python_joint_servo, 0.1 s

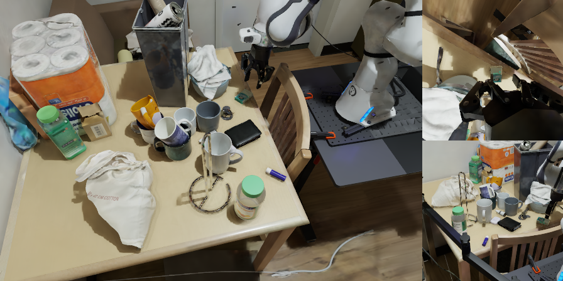R joints 9 -2 -32 -157 26 159 -81, 380 -154 70, 14 13 -98, -54 84 3, 57. Camera 692 619 802, -11 -58 -81, -98 19 -1
arm.servo_j([0.150, -0.028, -0.566, -2.742, 0.448, 2.767, -1.417])
arm.gripper.move(0.057)

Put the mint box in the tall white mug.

arm.servo_j([0.156, 0.140, -0.526, -2.676, 0.724, 2.816, -1.692])
arm.gripper.move(0.058)
